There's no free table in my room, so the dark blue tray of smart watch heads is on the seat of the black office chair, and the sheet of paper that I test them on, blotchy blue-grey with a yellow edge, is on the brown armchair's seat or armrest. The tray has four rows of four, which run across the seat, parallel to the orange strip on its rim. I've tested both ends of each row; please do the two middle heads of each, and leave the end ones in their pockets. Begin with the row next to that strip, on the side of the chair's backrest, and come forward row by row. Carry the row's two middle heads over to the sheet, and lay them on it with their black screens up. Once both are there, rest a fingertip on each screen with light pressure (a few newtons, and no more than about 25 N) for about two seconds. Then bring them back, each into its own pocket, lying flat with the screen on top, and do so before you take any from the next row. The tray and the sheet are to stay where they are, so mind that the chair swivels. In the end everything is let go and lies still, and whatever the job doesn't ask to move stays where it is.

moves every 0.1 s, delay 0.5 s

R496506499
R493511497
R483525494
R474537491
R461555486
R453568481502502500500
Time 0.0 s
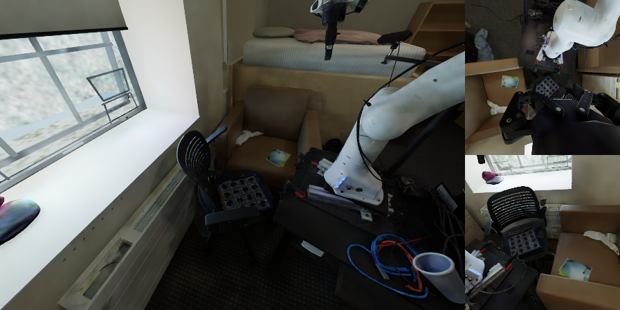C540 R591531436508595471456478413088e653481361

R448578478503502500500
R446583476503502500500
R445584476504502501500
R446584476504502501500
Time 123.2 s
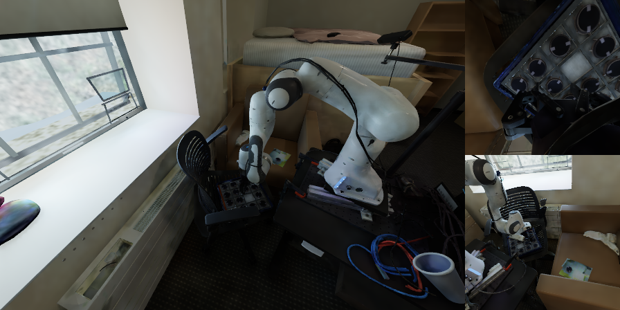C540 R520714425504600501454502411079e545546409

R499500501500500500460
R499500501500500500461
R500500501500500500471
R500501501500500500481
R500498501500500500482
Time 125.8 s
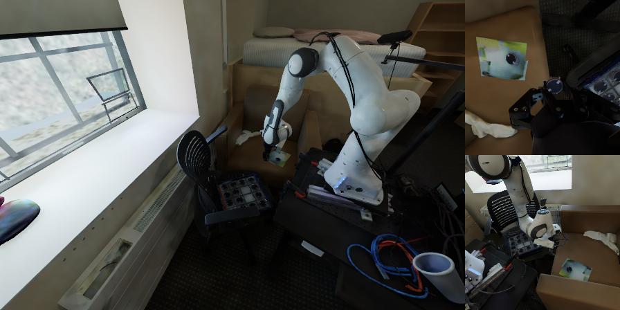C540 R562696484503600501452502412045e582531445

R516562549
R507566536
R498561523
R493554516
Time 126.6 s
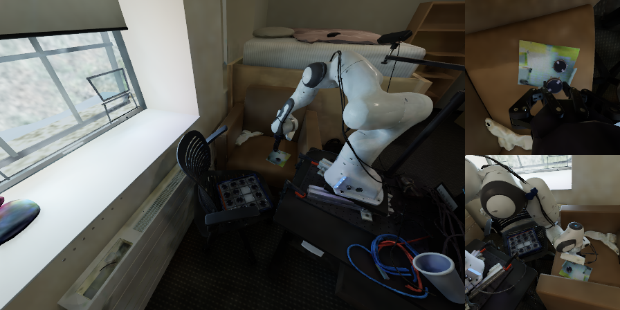C540 R587708519501600499453500412045e606549457

R496518507
R496515505
R496512504
R496511504
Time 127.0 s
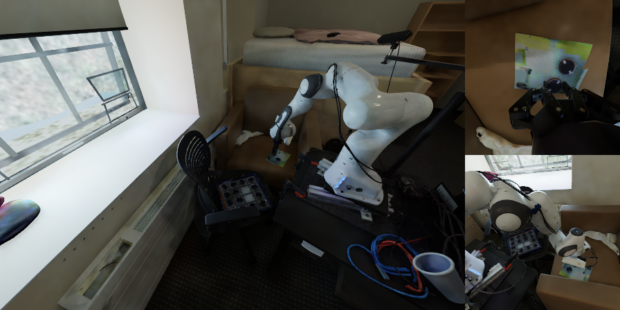C540 R586718521500600500453500412045e606561457

R496510503
R496510503
R497510502
R498508502
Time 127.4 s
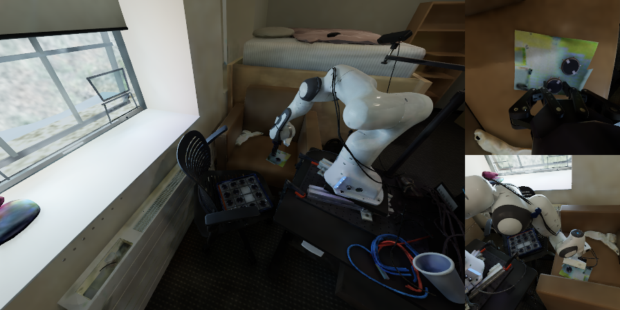C540 R586720522500600500453500412045e606564457

R500505502
R500501502
hold
hold
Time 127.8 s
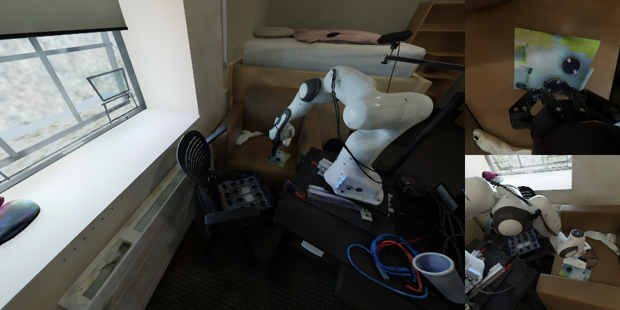C540 R585722522500600500454500411045e606565457

hold
R500500498
R500500498
R500500498
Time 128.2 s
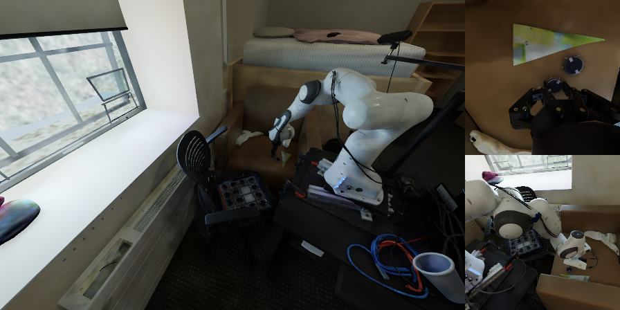C540 R585723523500600501455500411045e607567456

R500500498
R500500498
R500499498
R500499498499500500516
R500498498499500500516
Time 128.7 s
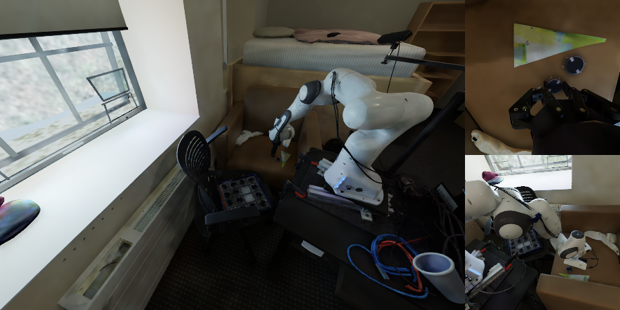C540 R585723523499600501454501411045e607568456

R500493499499500500516
R501487501500500500508
R501481501
R501475501
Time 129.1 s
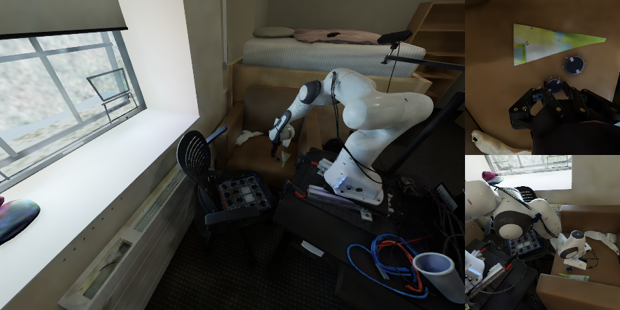C540 R585723523500600501454501411045e607568456

R501475500500500500475
R502477498499500500474
R502483497499500500460
R503488496499500500460
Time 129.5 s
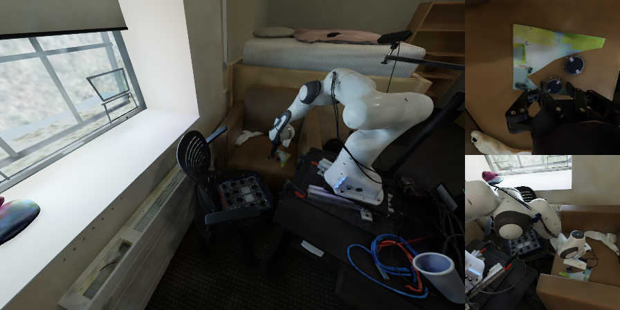C540 R585723523500600501454500411061e607567456

R503495495499500500462
R503499496499500500472
R502503497499500500482
R502507498500500500492
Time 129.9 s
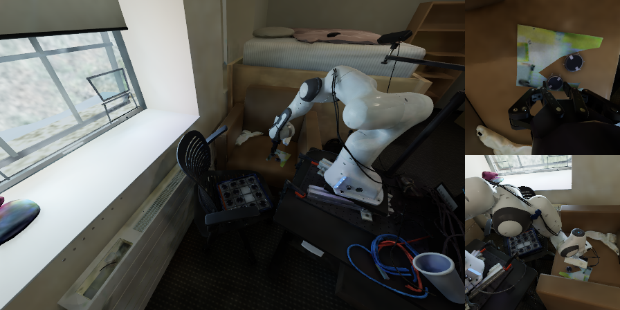C540 R584720524499600501454501411042e607565457

R502511499
R502513501
R501510505
R501508505
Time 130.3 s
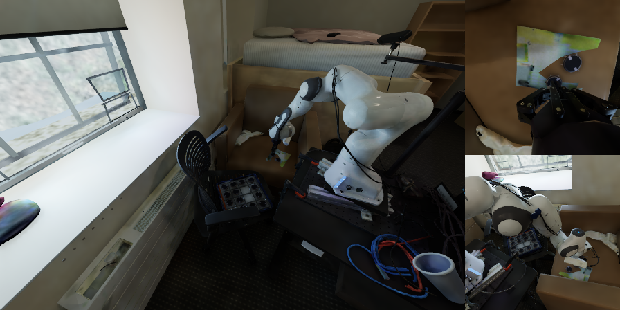C540 R584720524500600501454500411004e607564457

R501507505
R501507504
R501507503
R501507503
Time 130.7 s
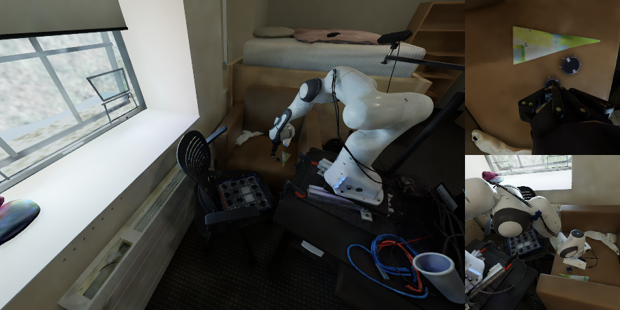C540 R585722522500600500454500411000e607565457

R501507503
R501507502
R501507502
R501507501
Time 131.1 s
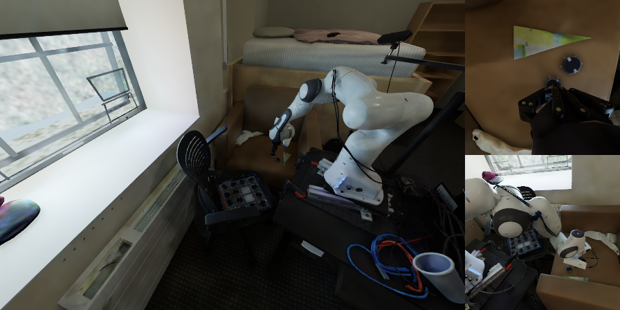C540 R585722523500600500454500411000e607566457

R501507501
R501507501
R501507501
R501507501
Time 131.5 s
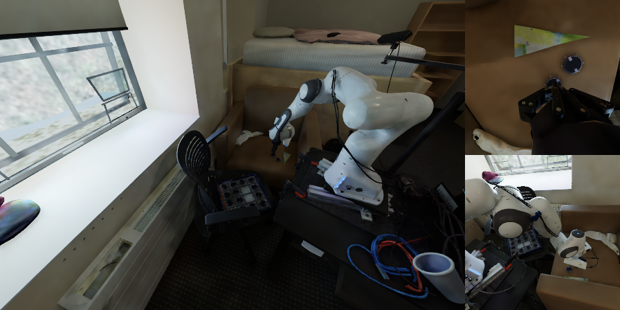C540 R585722523500600501454500411000e607566457

R501507500
R501507500
R501507500
R501507500
R501507500
R501507500
R501507500
R501507500
R501507500
R501507500
R501507500
R501494500
R501482500
R504475495
R506468490
R513469475
R519472463
R523481455
R525487453
R520492464
R514494475
R509496488
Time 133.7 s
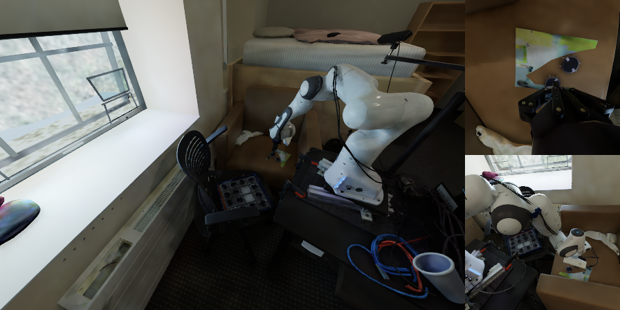C540 R585718521499600501454500411000e607562457

R506497496
R505500500
R505503501
R505507502
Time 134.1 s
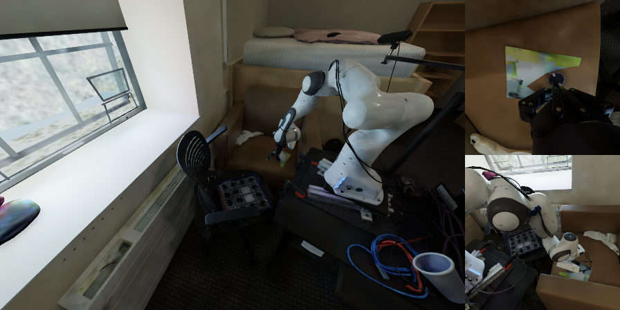C540 R590719510499600500454499411000e608557458

R505510504
R505508505
R505508505
R505507505
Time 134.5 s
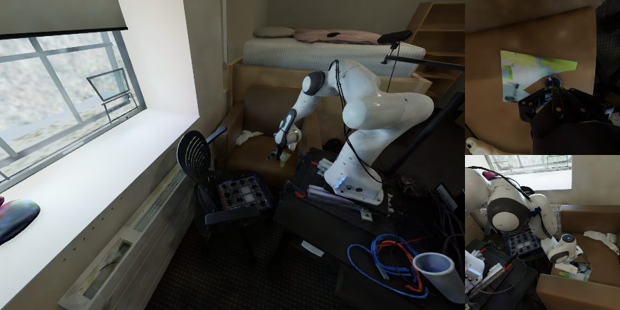C540 R591721507499600499454499411000e608557458

R505507505
R505507505
R505507505
R505507505
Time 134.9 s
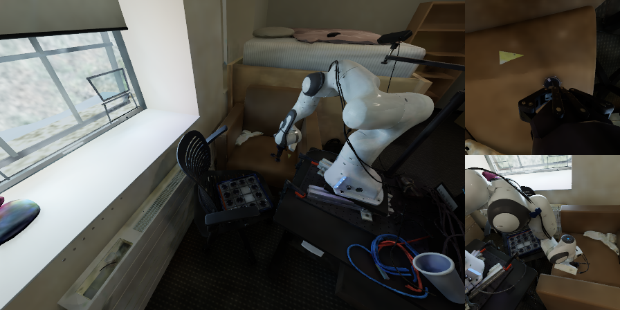C540 R591722507499600499454498411000e608558458

R505507505
R505507505
R505507505
R505507505
R505507505
R505507505
R505507505
R505507505
R505507505
R505507505
R505507505
R505507505
R505507505
R505507505
R505507505
R505497505
R505487505
R505483504502500499514
R505480504502500499509
R505481503502500499540
R504483501501500499540
R505488499501500499540
R505492498501500499540
R505496498501500499540
R505500499501500499539
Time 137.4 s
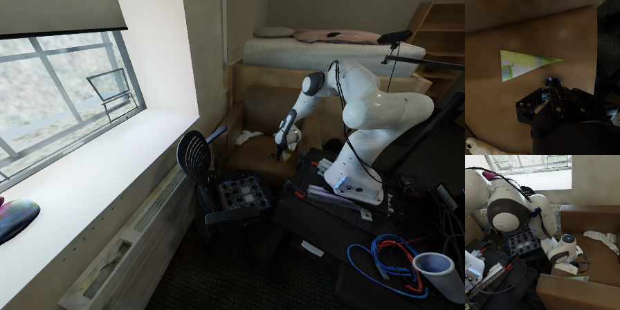C540 R591721508499600499454499411012e608558458

R505503499501500499530
R504506501501500499521
R504507503502500499511
R504507506
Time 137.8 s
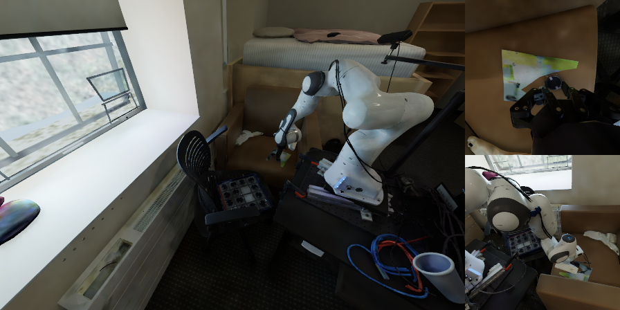C540 R591720508499600500454499411040e608557458

R504504507
R504501507
R504498508
R503497508
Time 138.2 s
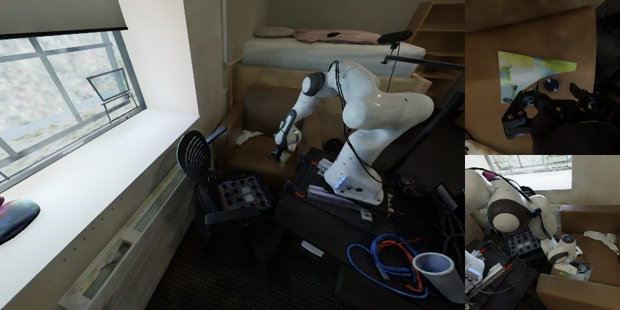C540 R591722506499600499454498411078e608559458

R504496507
R504496507
R503497505
R502497503
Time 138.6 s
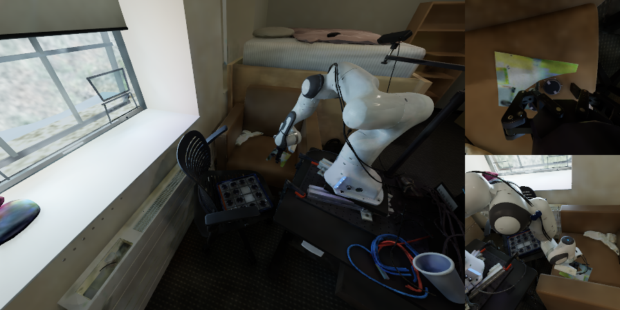C540 R591724506499600498454498411079e609561458

R500498501
R500498500
R500498500
R500498499
